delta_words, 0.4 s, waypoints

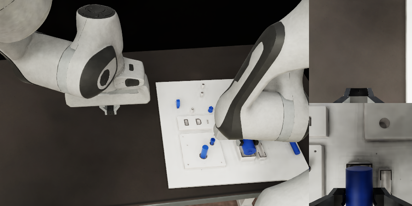R 265 654 460, 0 100 0, 100 0 8, 32. L -100 579 498, 0 100 0, 100 0 8, 0. Camera 708, 2 74 67, 100 -2 0

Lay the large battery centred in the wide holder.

R down 3 away 1 tipaway 0 close 32 L ccw 1
